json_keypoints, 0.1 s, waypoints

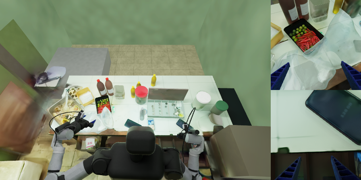R 268 -416 39, 43 7 -90, 0 -100 -8, 59. L 336 413 250, 74 -32 -59, -38 -92 3, 103. Camera -116 -18 1337, 57 3 -82, 3 -100 -2
{"right": {"points": [216.4, -424.4, 146.7, 268.4, -376.3, 42.1, 268.5, -454.9, 35.8]}, "left": {"points": [246.9, 451.9, 320.9, 312.0, 356.1, 251.7, 359.1, 470.1, 248.1]}}

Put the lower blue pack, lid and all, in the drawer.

{"right": {"points": [285.8, -326.9, 151.3, 332.5, -263.9, 52.4, 339.2, -340.5, 37.8]}}
